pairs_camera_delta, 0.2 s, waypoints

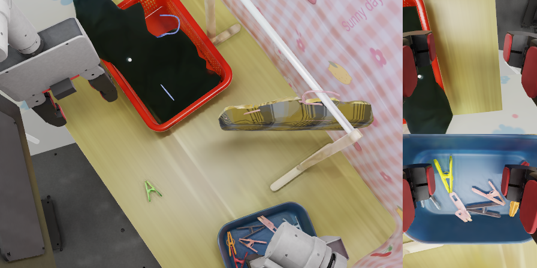R 190 305 1088, -2 21 98, -95 31 -9, 106. L -273 -69 997, 4 28 96, -91 40 -8, 106. Camera 1187, 0 -20 -98

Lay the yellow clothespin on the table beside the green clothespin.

R: position x=+3 y=-2 z=+0 rotation rx=+0.0 ry=+0.4 rz=-0.1 | L: position x=+0 y=+0 z=+0
